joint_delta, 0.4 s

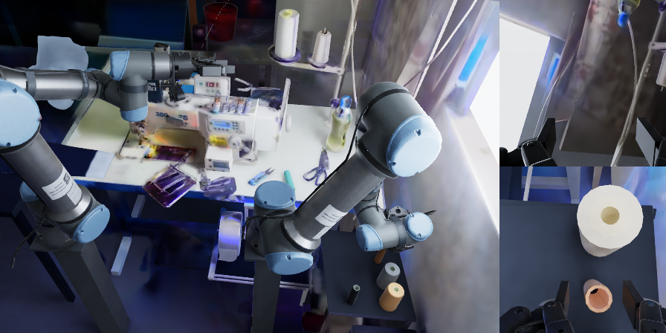R joints -168 -121 -141 -3 111 -78, 50 -726 83, 37 0 -93, 0 -100 0, 49. L joints -120 -81 -128 17 49 169, 274 -184 632, 31 -94 -16, 89 34 -31, 70. Camera -722 -267 1242, 70 1 -71, 4 -100 2

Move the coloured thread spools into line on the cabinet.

R500492500508500500459 L500500500500500500499
